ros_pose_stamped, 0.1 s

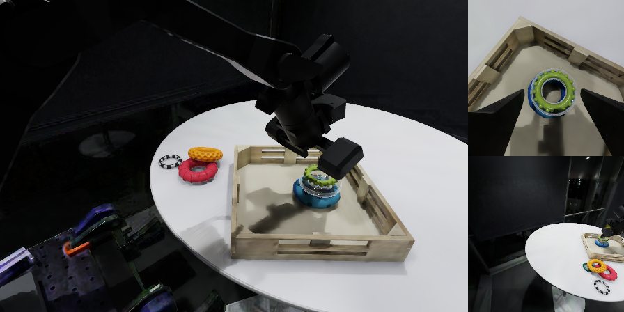R 543 -125 93, 54 -12 -83, -23 -97 0, 73. Camera 132 -323 367, 58 62 -52, 73 -68 -1
pose: {position: {x: 0.5434, y: -0.1247, z: 0.0925}, orientation: {x: 0.951, y: -0.110, z: 0.286, w: 0.032}}
gripper: {position: 0.0733}

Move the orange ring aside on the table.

pose: {position: {x: 0.5404, y: -0.0796, z: 0.1201}, orientation: {x: 0.965, y: -0.068, z: 0.253, w: 0.032}}
gripper: {position: 0.0567}
